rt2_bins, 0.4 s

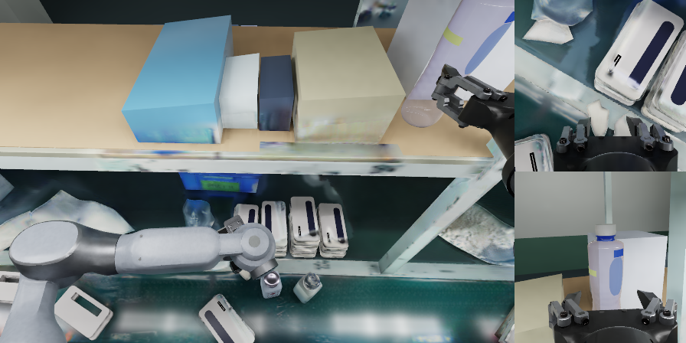R 494 -329 679, 96 -23 -17, -23 -97 0, 83. L 439 -19 65, 20 8 -98, 53 -85 4, 53. Camera 195 -60 869, 59 2 -81, 3 -100 0

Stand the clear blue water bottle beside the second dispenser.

0 129 129 128 128 128 128 21 129 127 128 128 128 128 107
